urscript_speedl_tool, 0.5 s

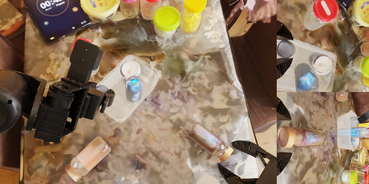R 227 721 84, -68 50 54, 62 0 79, 63. L -95 654 236, 20 86 46, 92 0 -40, 37. Camera 746, 0 94 34, 100 0 0

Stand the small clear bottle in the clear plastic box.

speedl(in_tool([0.000, -0.002, 0.000, 0.01, 0.00, 0.00]), a=5) # right
rq_move(93) # right
speedl(in_tool([-0.004, -0.002, 0.005, 0.00, 0.00, 0.00]), a=5) # left
rq_move(255) # left
